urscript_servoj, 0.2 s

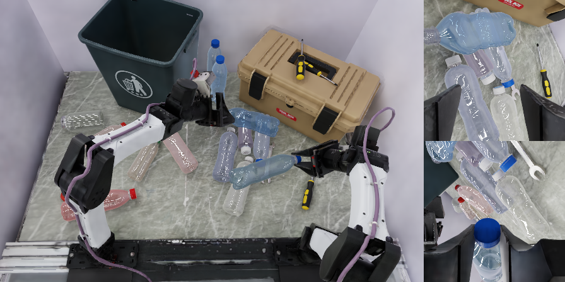R joints -23 61 48 -52 -36 53, 240 -274 172, 54 41 -73, -72 -21 -66, 29. L joints -36 105 77 -1 19 -30, 381 -54 183, 49 -75 -44, -49 -66 57, 71. Camera -175 14 957, 52 -3 -85, -2 -100 3
servoj([-0.4078, 1.0698, 0.8407, -0.9141, -0.6241, 0.9292]) # right
rq_move(173) # right
servoj([-0.6216, 1.8254, 1.3410, -0.0143, 0.3246, -0.5153]) # left
rq_move(50) # left

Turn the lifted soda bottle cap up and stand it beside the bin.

servoj([-0.2737, 1.1523, 0.9646, -0.9568, -0.7500, 0.8235]) # right
rq_move(255) # right
servoj([-0.6001, 1.7653, 1.3623, -0.1469, 0.5580, -0.6661]) # left
rq_move(18) # left
